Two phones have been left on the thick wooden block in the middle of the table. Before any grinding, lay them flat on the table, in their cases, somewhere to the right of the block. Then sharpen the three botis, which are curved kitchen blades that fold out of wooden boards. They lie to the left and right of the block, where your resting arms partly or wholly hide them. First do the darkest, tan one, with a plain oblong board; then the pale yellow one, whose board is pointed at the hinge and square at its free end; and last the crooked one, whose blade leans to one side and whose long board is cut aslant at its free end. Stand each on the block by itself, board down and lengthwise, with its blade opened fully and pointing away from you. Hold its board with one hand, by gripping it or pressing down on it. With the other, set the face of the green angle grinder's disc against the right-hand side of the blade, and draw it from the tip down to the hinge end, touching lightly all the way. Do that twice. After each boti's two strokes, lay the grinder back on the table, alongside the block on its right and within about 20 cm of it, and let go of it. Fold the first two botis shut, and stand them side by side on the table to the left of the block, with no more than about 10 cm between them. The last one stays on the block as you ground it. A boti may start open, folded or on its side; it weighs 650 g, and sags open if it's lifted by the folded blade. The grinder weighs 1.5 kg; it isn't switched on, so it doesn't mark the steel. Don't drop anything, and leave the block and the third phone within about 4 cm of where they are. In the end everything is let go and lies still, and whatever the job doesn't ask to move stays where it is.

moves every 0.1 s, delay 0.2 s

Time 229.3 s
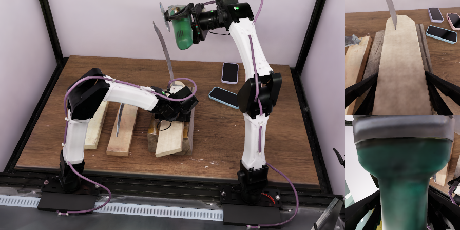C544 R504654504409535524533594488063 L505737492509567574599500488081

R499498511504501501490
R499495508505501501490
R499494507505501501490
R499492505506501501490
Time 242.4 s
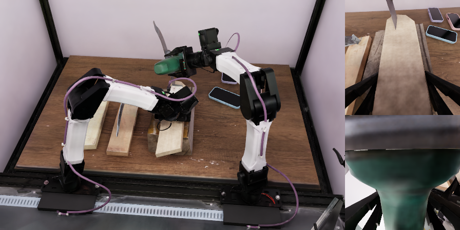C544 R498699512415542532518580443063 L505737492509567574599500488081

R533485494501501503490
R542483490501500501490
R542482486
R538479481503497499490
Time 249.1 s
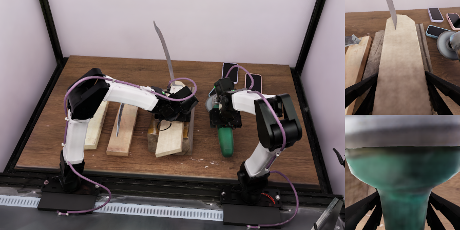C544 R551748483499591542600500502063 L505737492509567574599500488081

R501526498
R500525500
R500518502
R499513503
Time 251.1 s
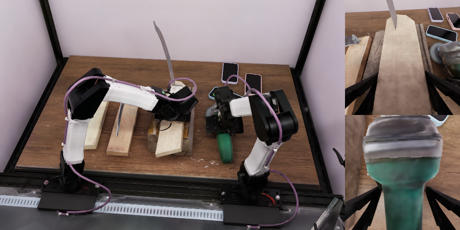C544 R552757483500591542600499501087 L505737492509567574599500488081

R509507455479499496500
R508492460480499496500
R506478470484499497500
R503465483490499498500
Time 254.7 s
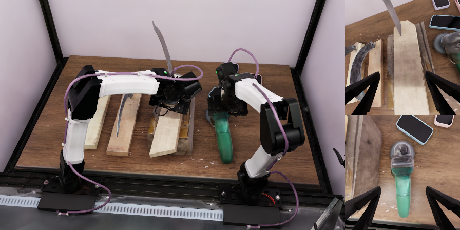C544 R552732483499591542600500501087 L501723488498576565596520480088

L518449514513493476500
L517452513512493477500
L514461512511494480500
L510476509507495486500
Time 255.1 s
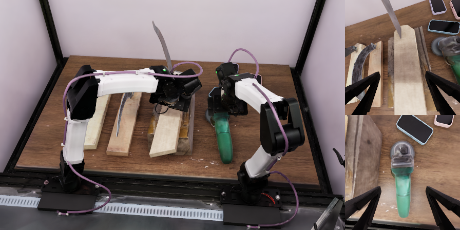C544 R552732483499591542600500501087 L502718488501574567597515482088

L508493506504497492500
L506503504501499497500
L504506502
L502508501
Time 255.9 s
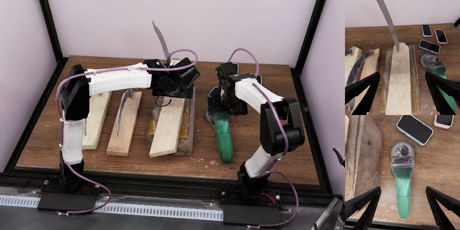C544 R552731483499591542600500501087 L505708491510566574599499488088

L498505499
L497502499
L497501499
L498501499
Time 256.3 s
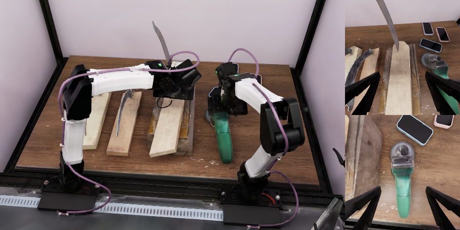C544 R552731483499591542600500501087 L506710491509567574599501488088

L498500499
hold
hold
hold
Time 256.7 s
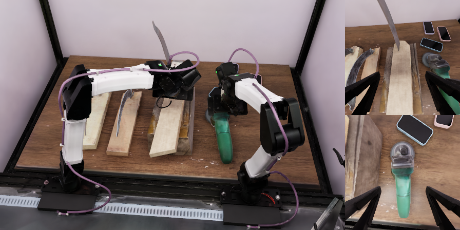C544 R552731483499591542600500501087 L505710491508568573599502488088

hold
hold
hold
hold
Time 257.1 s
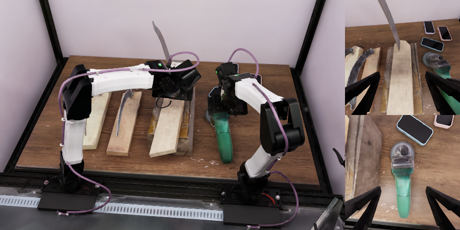C544 R552731483499591542600500501087 L505710491507568573599502488088

hold
hold
hold
hold
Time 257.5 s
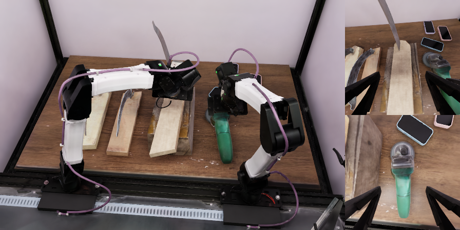C544 R552731483499591542600500501087 L505710491507568573599502488088

hold
hold
hold
hold
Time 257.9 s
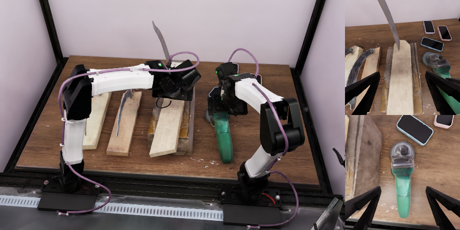C544 R552731483499591542600500501087 L505710491508568573599502488088

done
